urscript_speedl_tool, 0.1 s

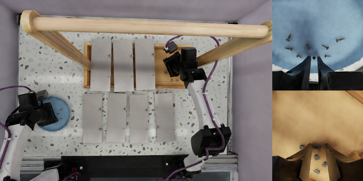R 231 878 128, -24 90 38, 85 1 52, 26. L -365 878 -140, 0 100 -2, 95 1 30, 15. Camera 900, 5 100 1, 100 -5 0

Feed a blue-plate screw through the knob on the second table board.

speedl(in_tool([0.000, 0.000, 0.000, 0.00, 0.00, 0.00]), a=5) # right
rq_move(178) # right
speedl(in_tool([0.000, 0.000, 0.000, 0.00, 0.00, 0.00]), a=5) # left
rq_move(214) # left
